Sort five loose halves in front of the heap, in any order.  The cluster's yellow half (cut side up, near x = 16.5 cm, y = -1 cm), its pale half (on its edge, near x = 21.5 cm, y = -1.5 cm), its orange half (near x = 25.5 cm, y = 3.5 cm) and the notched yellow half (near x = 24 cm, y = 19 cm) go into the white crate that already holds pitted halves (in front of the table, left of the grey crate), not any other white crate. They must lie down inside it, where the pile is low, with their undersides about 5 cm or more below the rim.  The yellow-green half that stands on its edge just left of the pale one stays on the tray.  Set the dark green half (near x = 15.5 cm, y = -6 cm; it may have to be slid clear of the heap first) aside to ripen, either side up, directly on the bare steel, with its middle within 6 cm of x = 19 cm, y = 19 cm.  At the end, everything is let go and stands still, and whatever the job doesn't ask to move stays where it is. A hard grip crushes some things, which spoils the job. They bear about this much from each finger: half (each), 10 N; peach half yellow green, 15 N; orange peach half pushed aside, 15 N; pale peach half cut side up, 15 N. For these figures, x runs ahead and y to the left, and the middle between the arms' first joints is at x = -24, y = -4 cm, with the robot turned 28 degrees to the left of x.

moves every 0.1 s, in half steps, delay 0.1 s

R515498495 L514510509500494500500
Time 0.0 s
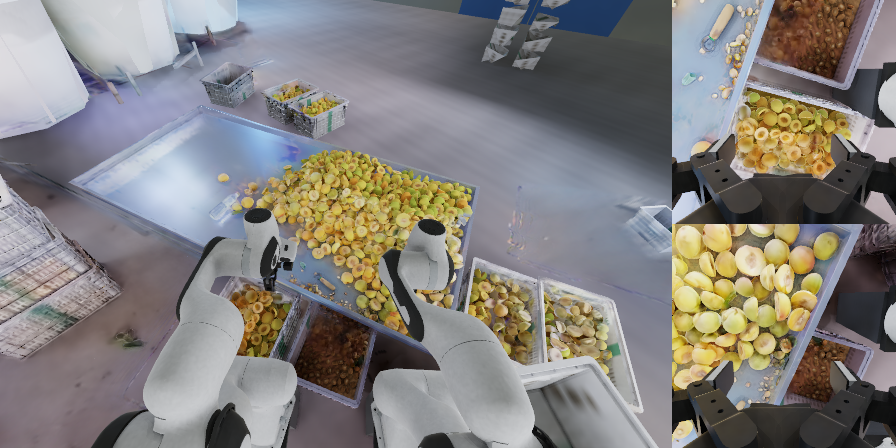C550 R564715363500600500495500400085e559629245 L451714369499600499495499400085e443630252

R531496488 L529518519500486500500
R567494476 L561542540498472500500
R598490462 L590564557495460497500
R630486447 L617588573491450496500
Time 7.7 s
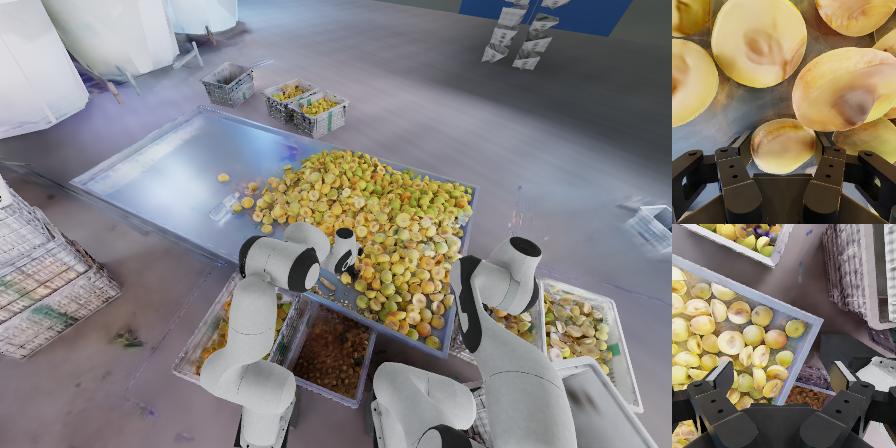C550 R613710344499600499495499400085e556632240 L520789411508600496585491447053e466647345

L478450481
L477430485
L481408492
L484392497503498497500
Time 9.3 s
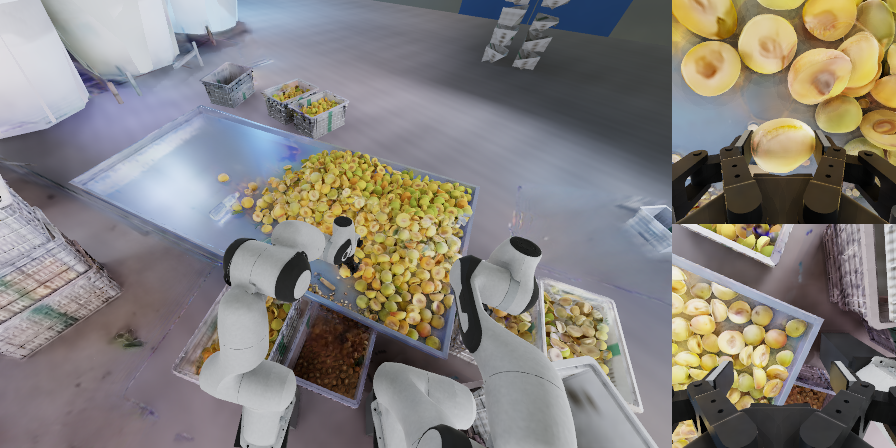C550 R613710344499600500495500400085e556632240 L517771410508600496585490449053e462637335

hold
L504504501
L503506503
L503504505
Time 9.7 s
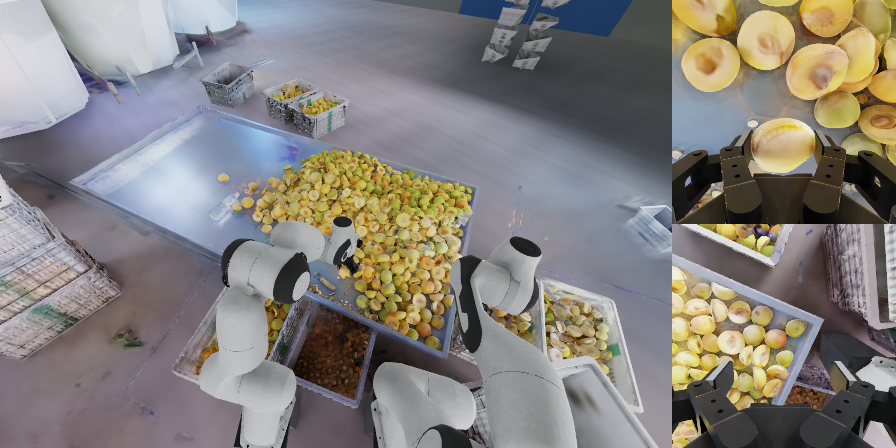C550 R613710344499600500495500400085e556632240 L517770409509600496585490448053e461636333

L503504505
L503504505
L503504505
L503504505
L503504505
L484500499500502500500
L467496493
L423484479500506500500
L384472467502508500500
L345464450502512500500
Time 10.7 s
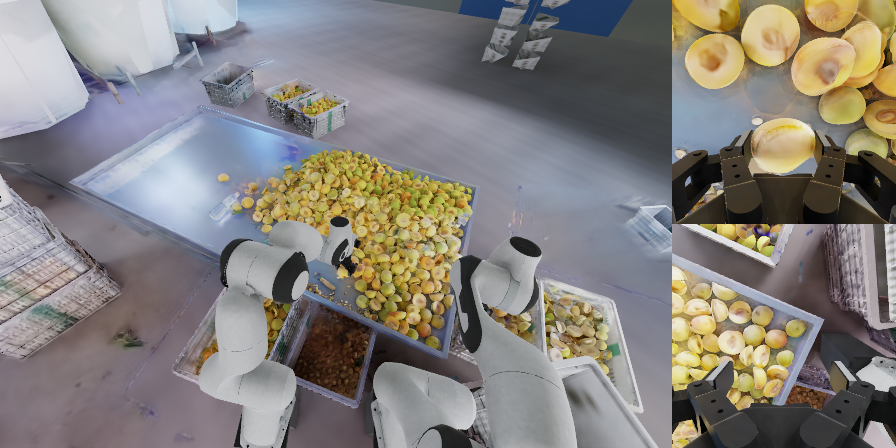C550 R613710344499600500495500400085e556632240 L511771409510599494583489446053e459635331

L323460437504512501500
L315464427503512503500
L314472423503512503500
L319480421503514503500
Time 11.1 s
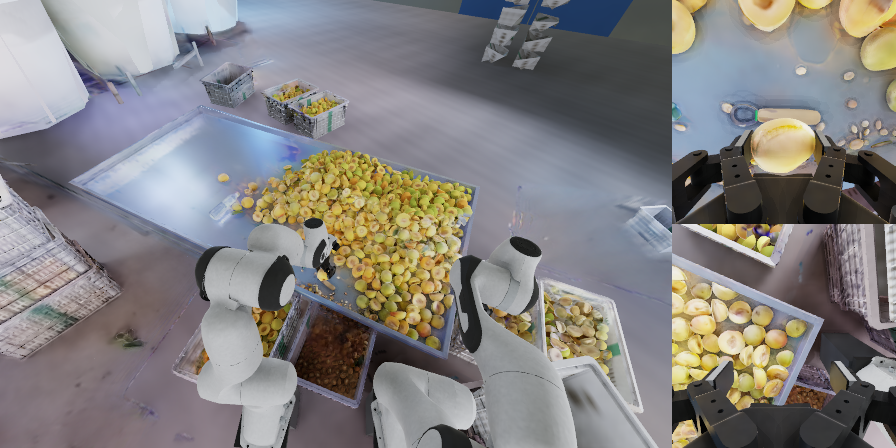C550 R613710344499600500495500400085e556632240 L485768402510599494579488440053e452629322

L322484424503514503500
L326486427503514503500
L327486429503514503500
L329486430504514501500
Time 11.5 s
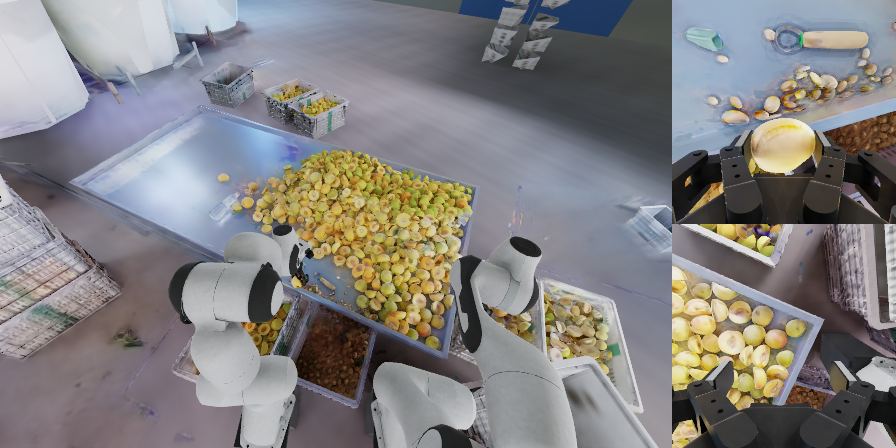C550 R613710344499600500495500400085e556632240 L458767393509599494574489434053e447625313

L331486430502512500500
L333488431502512500500
L335490431502514500500
L337502430502516502500
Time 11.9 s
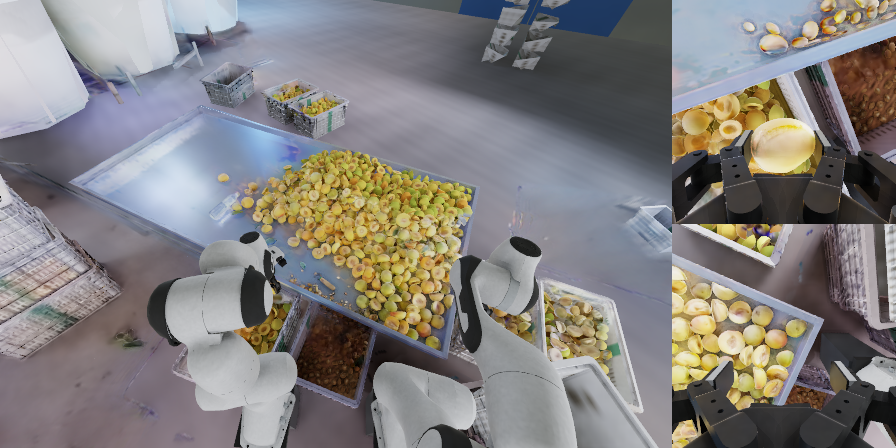C550 R613710344499600500495500400085e556632240 L431767384510599494570489429053e443623307

L340514426500518502500
L347540424499518504500
L355564423499520504500
L373600423497520505500
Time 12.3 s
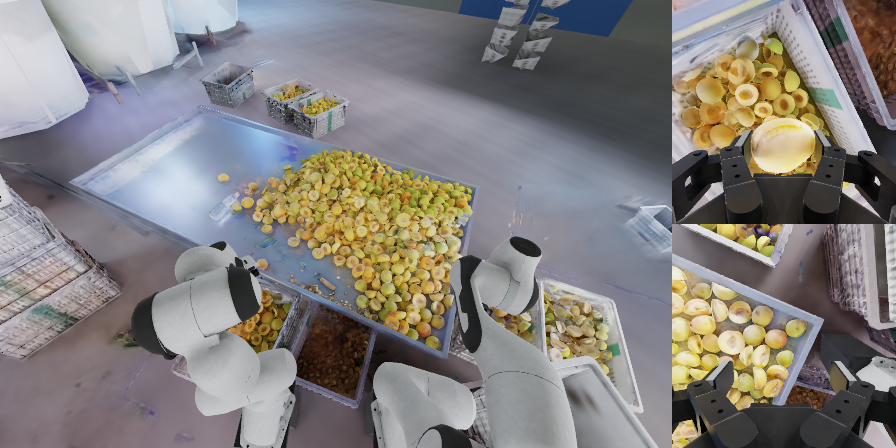C550 R613710344499600500495500400085e556632240 L407770374510599496564490424053e437624308

L390630425495520503500
L417658429493520503500
L436674435494518501500
L453684443494518499500
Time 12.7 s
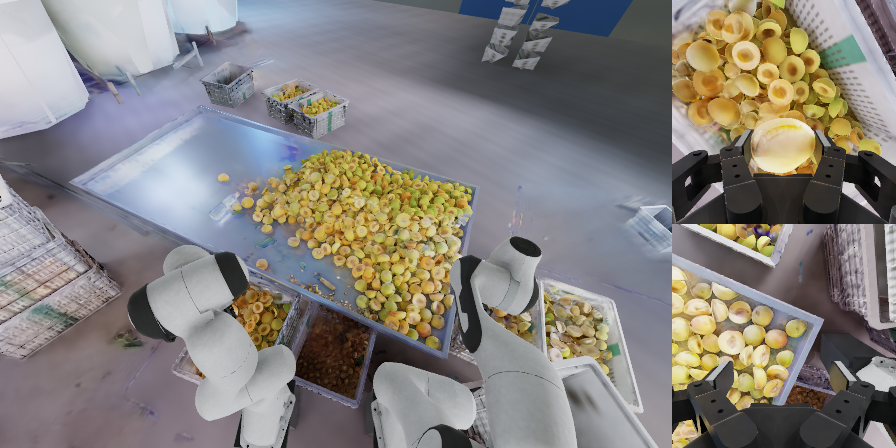C550 R613710344499600500495500400085e556632240 L391788362507600495557492418053e426631319

L466688452494516499500
L472688461497514497500
L473688463499512496500
L478670471501506496500
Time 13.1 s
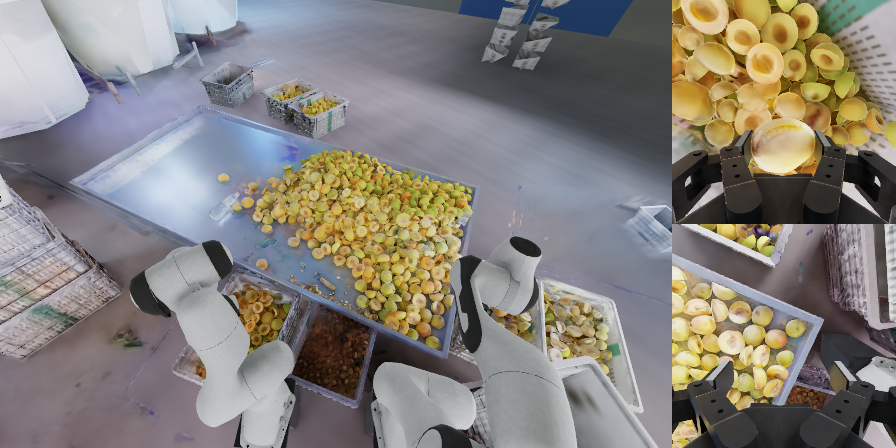C550 R613710344499600500495500400085e556632240 L387814352506599492550490414053e409648335

L478650477
L484614488
L488584499
L490558508
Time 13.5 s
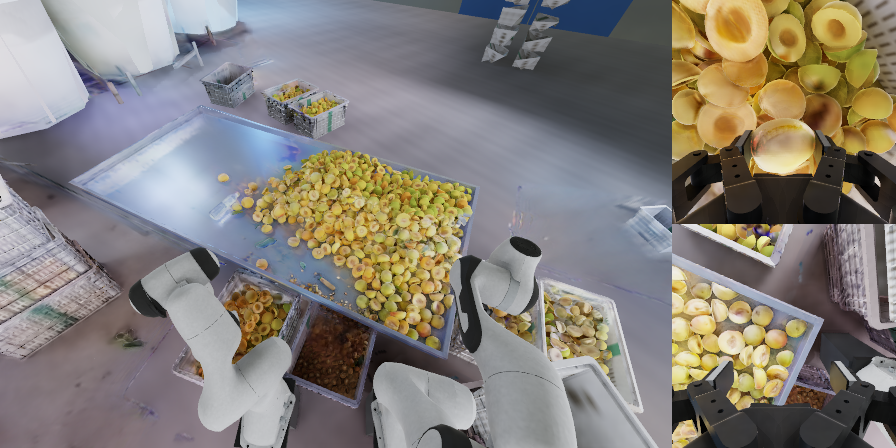C550 R613710344499600500495500400085e556632240 L384833346507599491550489414053e396665341

L493542513
L495526513
L499516514
L501510515502504498514
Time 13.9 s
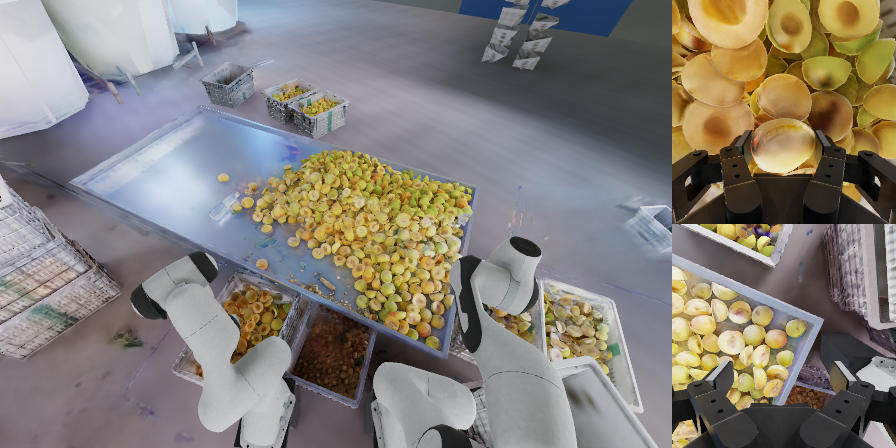C550 R613710344499600500495500400085e556632240 L383837345507599491550489414053e393671342

L501508515502504498514
L501508515502504498514
L503508513
L504508511
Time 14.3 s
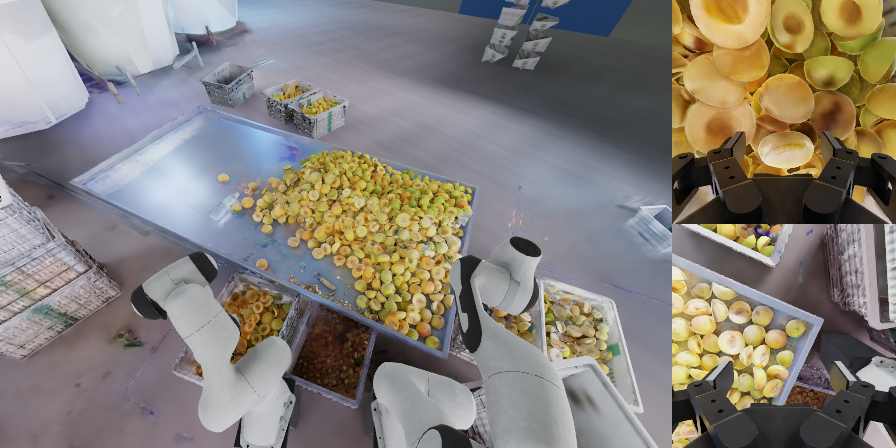C550 R613710344499600500495500400085e556632240 L383838347507599492548489413067e393671342

L503508505
L502506502
hold
hold
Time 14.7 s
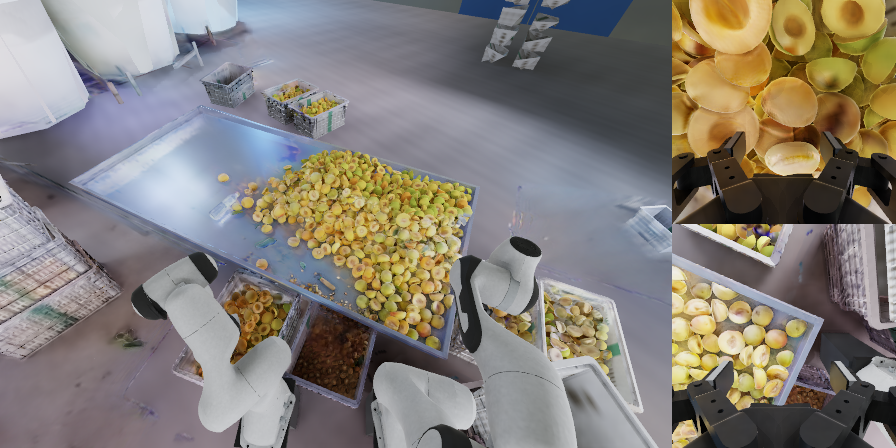C550 R613710344499600500495500400085e556632240 L383839347507599492547490413067e392672342

hold
hold
hold
hold
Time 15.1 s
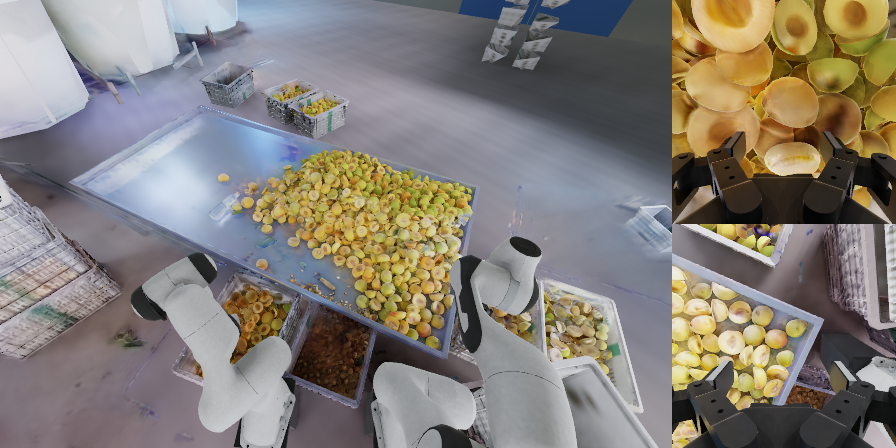C550 R613710344499600500495500400085e556632240 L383839347507599492548490413067e392672341

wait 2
L503480505
L506462511
L511422523
L519382533
L529340537498510500500
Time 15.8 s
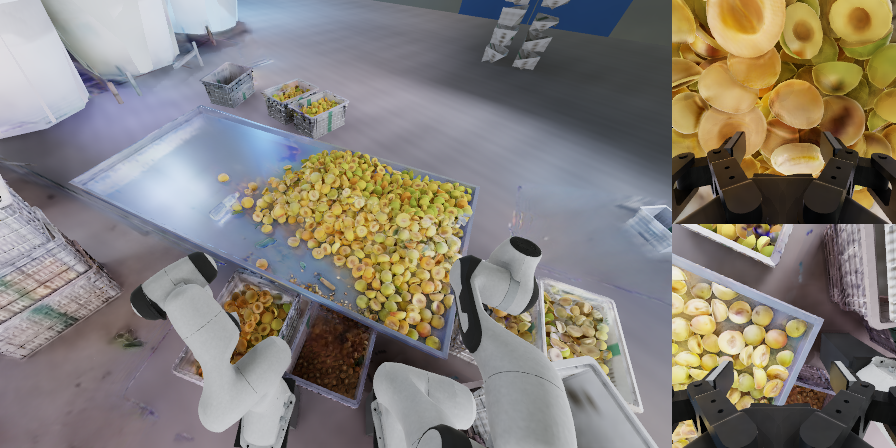C550 R613710344499600500495500400085e556632240 L383835351507600493549491413067e396666341

L536310541496520501500
L539296537495526503518
L542292534495530505518
L548298531497532505518
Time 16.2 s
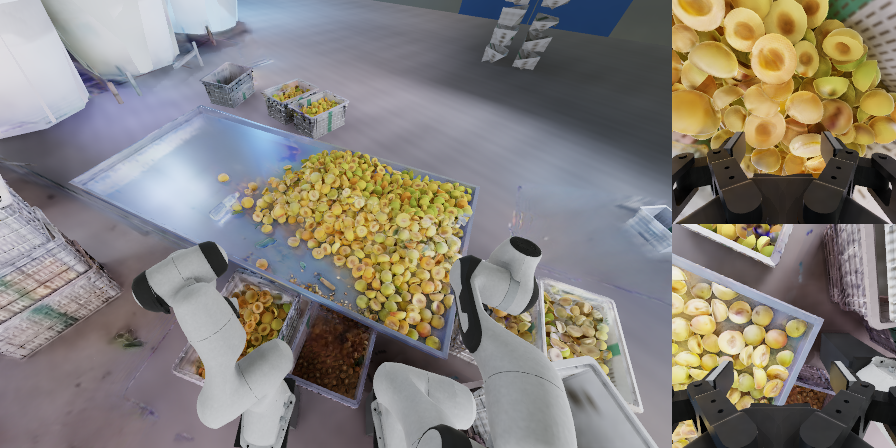C550 R613710344499600500495500400085e556632240 L385811360505600492538490408080e411647335

L555306528497532505505
L572318528497532503500
L586328529497534503500
L612348531499536504500
